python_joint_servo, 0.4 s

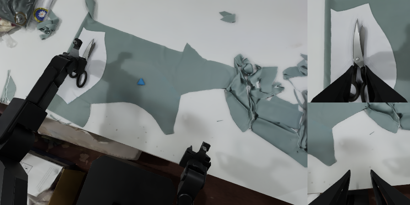R joints -6 14 12 -113 -6 -21 82, 411 -223 90, 58 -5 -81, -9 -100 0, 49. L joints 52 -33 -52 43 59 -1 -51, 617 375 24, 42 -5 -91, -6 -100 2, 30. Camera 388 -45 1070, 15 5 -99, 33 -94 0
right.servo_j([-0.112, 0.240, 0.214, -1.975, -0.104, -0.369, 1.435])
right.gripper.move(0.049)
left.servo_j([0.908, -0.578, -0.916, 0.746, 1.038, -0.022, -0.898])
left.gripper.move(0.030)

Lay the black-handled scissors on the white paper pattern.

left.servo_j([0.921, -0.572, -0.924, 0.720, 1.025, -0.032, -0.900])
left.gripper.move(0.015)
